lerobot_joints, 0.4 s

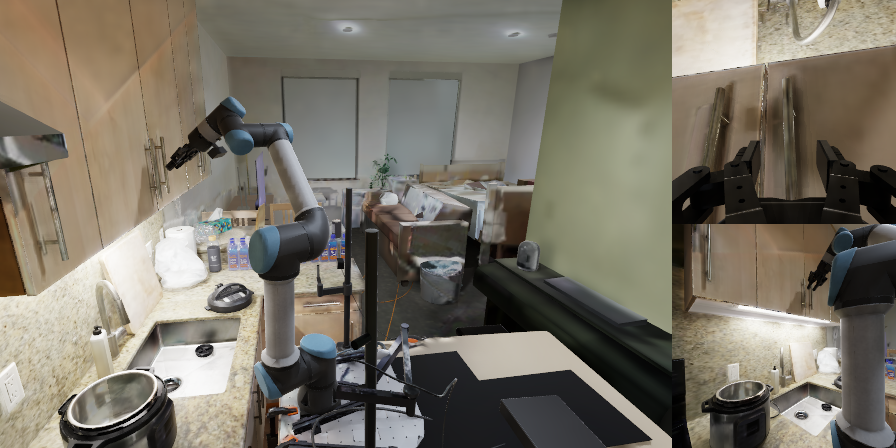R joints -243 -93 47 -80 -53 142, 452 -271 904, 75 -16 -64, 21 98 0, 42. Camera 91 998 1042, -14 -95 -28, -99 15 0
{"j1.pos": -243.2, "j2.pos": -93.1, "j3.pos": 46.6, "j4.pos": -80.5, "j5.pos": -53.2, "j6.pos": 141.6, "grip.pos": 50}

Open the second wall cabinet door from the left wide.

{"j1.pos": -238.3, "j2.pos": -86.7, "j3.pos": 38.6, "j4.pos": -81.4, "j5.pos": -56.3, "j6.pos": 146.3, "grip.pos": 50}
